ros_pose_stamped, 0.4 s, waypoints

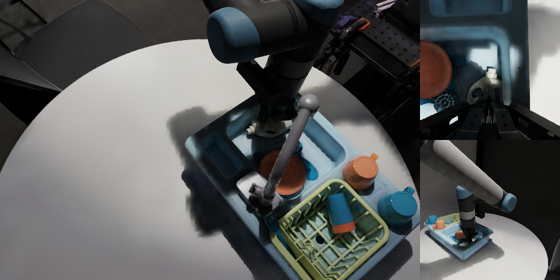R 573 -41 92, 16 -2 -99, -16 -99 0, 1. Camera 925 178 753, -30 -34 -89, -75 67 0
pose: {position: {x: 0.5733, y: -0.0410, z: 0.0923}, orientation: {x: 0.994, y: -0.078, z: 0.081, w: 0.006}}
gripper: {position: 0.0011}

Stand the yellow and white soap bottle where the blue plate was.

pose: {position: {x: 0.5747, y: -0.0351, z: 0.0837}, orientation: {x: 0.994, y: -0.079, z: 0.080, w: 0.006}}
gripper: {position: 0.0005}
